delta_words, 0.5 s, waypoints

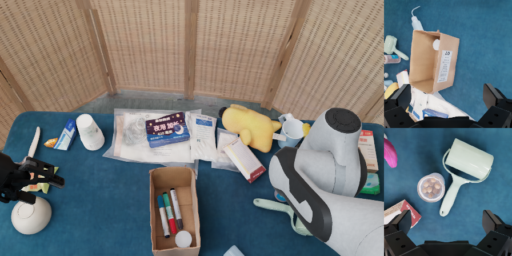R 313 909 353, 2 100 0, 6 0 -100, 85. L -302 730 254, 56 83 -4, -82 54 -21, 85. Camera 1126, 2 87 50, 100 -2 0

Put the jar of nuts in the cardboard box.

R right 11 down 30 away 34 ccw 2 tipleft 1 L right 1 down 1 near 1 tipaway 0
